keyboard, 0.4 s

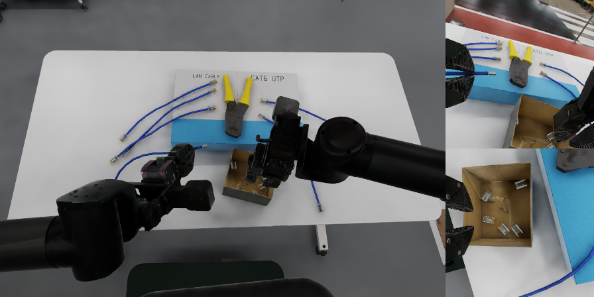R 140 755 237, -1 100 0, 97 1 -25, 21. L -35 706 298, 35 59 72, 20 70 -68, 4. Camera 862, 6 92 40, 100 -6 0

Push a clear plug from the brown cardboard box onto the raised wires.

R> d2 f50 w3 e1 l1 L> x4
